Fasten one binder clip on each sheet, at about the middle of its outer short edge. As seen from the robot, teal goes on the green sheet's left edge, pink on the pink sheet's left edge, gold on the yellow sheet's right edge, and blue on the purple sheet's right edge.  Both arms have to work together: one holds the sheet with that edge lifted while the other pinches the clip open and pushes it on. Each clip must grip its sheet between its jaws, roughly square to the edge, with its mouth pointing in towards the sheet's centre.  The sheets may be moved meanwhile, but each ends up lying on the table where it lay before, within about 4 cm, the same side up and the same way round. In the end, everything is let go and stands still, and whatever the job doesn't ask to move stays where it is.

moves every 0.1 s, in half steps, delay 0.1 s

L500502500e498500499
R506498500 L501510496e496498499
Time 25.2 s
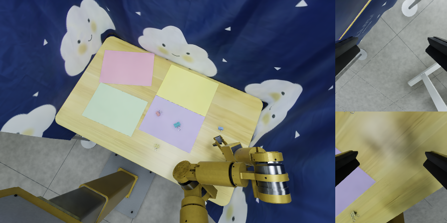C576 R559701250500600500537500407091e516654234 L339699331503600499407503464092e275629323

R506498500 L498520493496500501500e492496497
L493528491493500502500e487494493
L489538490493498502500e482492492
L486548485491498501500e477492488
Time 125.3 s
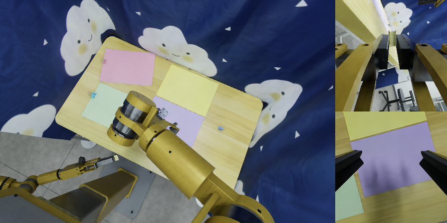C576 R500682289525592529577499436083e526567226 L433717244596500529510406467011e281687220

R526570516490498505500e502526520
R543594530489498507500e502538526
R561602549492496504500e500548530
R574602568497494501500e497556533
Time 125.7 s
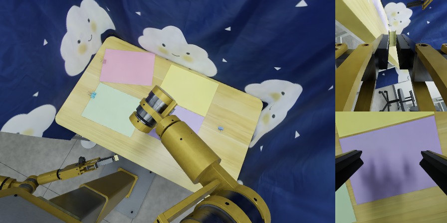C576 R506697295521595524579498439083e526572230 L433717244596500529510406467011e281687220

R585594585504492499500e497558533
R593576598510488495500e496558530
R590556601514484490500e493554525
R577536595517484489500e493546521
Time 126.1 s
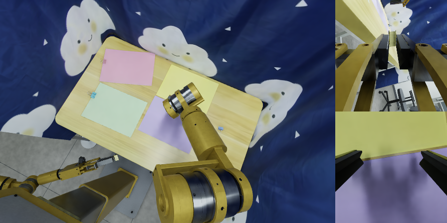C576 R525714317520593532585500447083e525584236 L433717244596500529510406467011e281687220

R556520575514486490500e493536514
R535510544509492493500e495522509
R514506515e497510503
hold
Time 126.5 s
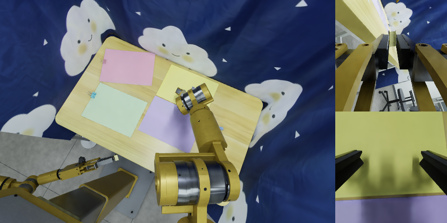C576 R533717327522589540588500453083e524589239 L433717244596500529510406467011e281687220

hold
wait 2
R497512501
R498522506
R498532506
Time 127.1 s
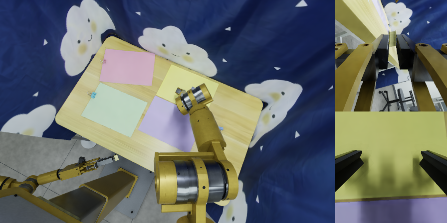C576 R532719328522589540588500453083e524592239 L433717244596500529510406467011e281687220

R496538505502498501500
R497536503
R500530500
R500520500
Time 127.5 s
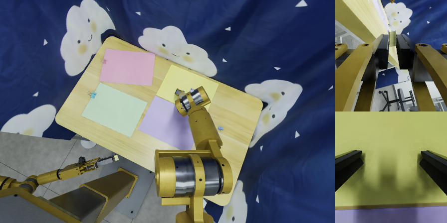C576 R532725329521589541589500454083e524596240 L433717244596500529510406467011e281687220

R498514499
R498512499
R499510497e511512500
R501506498e511508500
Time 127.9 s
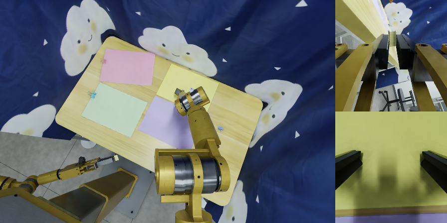C576 R532726331522588543589500454086e524598241 L433717244596500529510406467011e281687220

R498504499
hold
R499504497
R499502497
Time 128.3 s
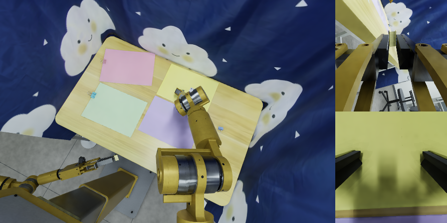C576 R532726331522588543589500454086e525599241 L433717244596500529510406467011e281687220

R499502497
R501504498
R501504498
R499504496
R499502496
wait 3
R508502494
R516504491
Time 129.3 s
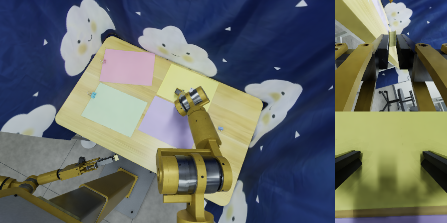C576 R532726331521588543589501455086e525599241 L433717244596500529510406467011e281687220

R523502489
R528502486
R531504483
R500500500500500500500
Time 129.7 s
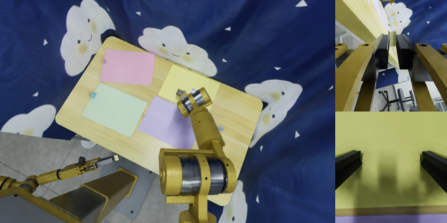C576 R535726330521588543590501456085e526598240 L433717244596500529510406467011e281687220

R500500500
R496508492
R507504492
R493502502
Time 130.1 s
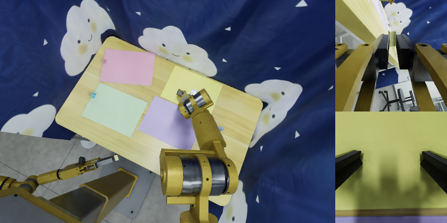C576 R535726330521587544590501456085e527597240 L433717244596500529510406467011e281687220

R493502502
R496502499
hold
hold
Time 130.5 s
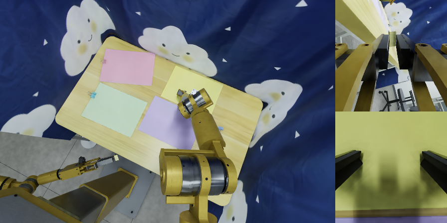C576 R535726330521587544590501456085e527597240 L433717244596500529510406467011e281687220

R508504496
R515504493
R522504486
R527504484
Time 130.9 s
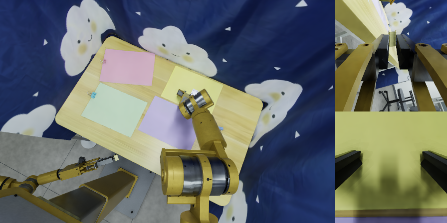C576 R536726330520587545590502457086e528596240 L433717244596500529510406467011e281687220

R529502483497502501500
R500500500500500500500
R500500500500500500500
R491510495
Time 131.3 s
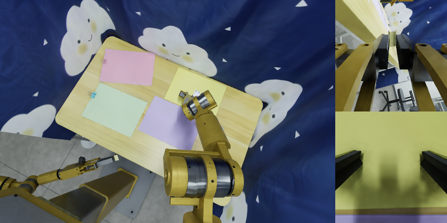C576 R537726329520588544591500458085e529596240 L433717244596500529510406467011e281687220

R492506499
R496502501
hold
hold
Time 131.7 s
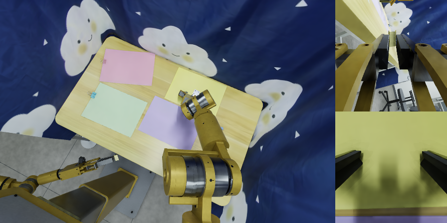C576 R537726329521587544590500457085e528596240 L433717244596500529510406467011e281687220

R508502494
R516504491
R523502489
R526502486
R531502483
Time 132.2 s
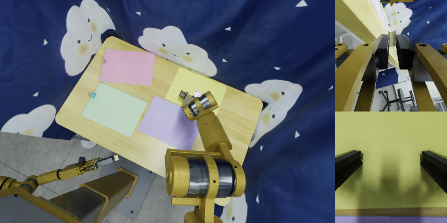C576 R539726328520587545591501458085e530595239 L433717244596500529510406467011e281687220

R531500483
R521502488
R521502488500504500500
R524502487
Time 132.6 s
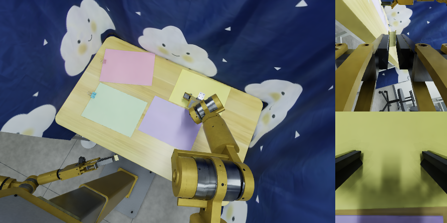C576 R544726326520587545590501457085e534593238 L433717244596500529510406467011e281687220

R529502485
R529502483
R524502485
R524502485
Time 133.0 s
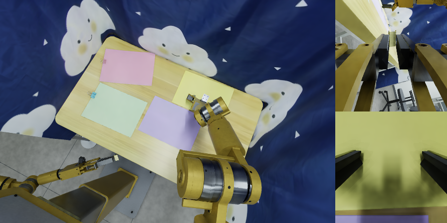C576 R548726324520587545590501457085e536592237 L433717244596500529510406467011e281687220

R527502484
R531502483
R531502483500504500500
R526502486
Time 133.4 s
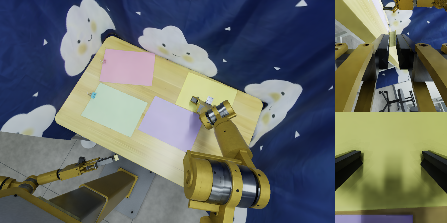C576 R553726321520587545590501457085e539591236 L433717244596500529510406467011e281687220

R524502485
R526502486
R526502486
R524502485
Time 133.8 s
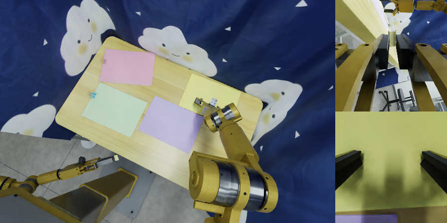C576 R558726319521587545590501456085e542590235 L433717244596500529510406467011e281687220

R522502486
R517502487
R517502489
R516502491
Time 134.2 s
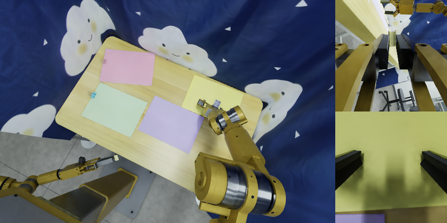C576 R561726317521587545590501456085e544590234 L433717244596500529510406467011e281687220

R516502491497504501500
R514502490
R513502492
R511502493
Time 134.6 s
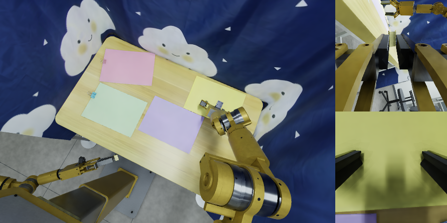C576 R564726316521587544589501455085e547590233 L433717244596500529510406467011e281687220

R511502493
R511502493
R509502493
R507502492
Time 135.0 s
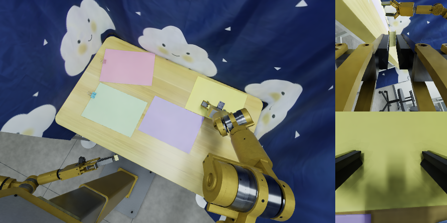C576 R566726315521587544589501455085e548590232 L433717244596500529510406467011e281687220

R508502494
R508502494
R506502496
R504504495
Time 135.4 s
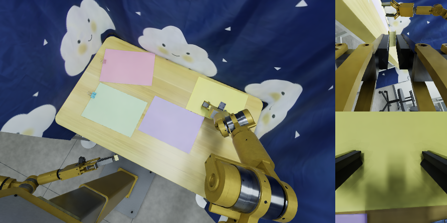C576 R567726315521587544589501455085e549589231 L433717244596500529510406467011e281687220

R506502494
R506502494
R506502494
R506502494
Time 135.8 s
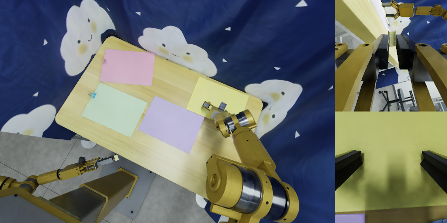C576 R568726314521587544589501455085e549589231 L433717244596500529510406467011e281687220

R506502494
R506502494
R506502494
R506504494
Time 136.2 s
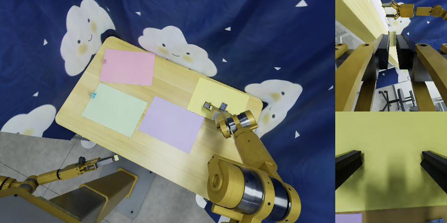C576 R569726314521587544589501455085e550589231 L433717244596500529510406467011e281687220

R504502495
R503502497
R503502497
R501502496
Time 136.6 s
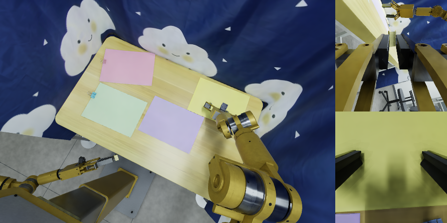C576 R569726313521587544589501455085e550589231 L433717244596500529510406467011e281687220

R501502496
R501502496
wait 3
R501498498
R501494498
R501486498
R503478499
R502470501
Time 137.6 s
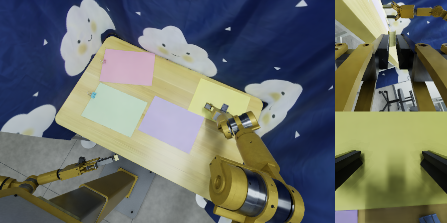C576 R570725312522588542589500454085e551588230 L433717244596500529510406467011e281687220

R501466503
R506452506
R509438510
R528460529502506501500
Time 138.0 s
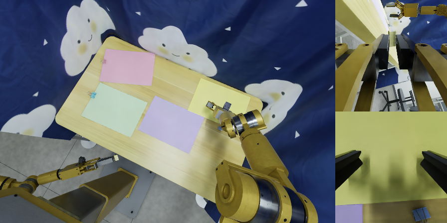C576 R571717312522588542589500454085e552584228 L433717244596500529510406467011e281687220

R546486544500508500500
R544512537498508499500
R536522530499506502500
R518518515
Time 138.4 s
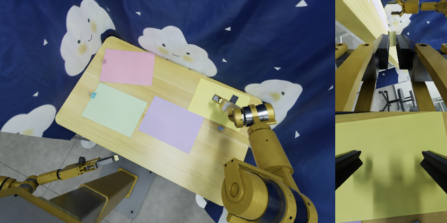C576 R578715319523588541587500451085e555588227 L433717244596500529510406467011e281687220

R508508503
hold
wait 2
R500512500
R499522497
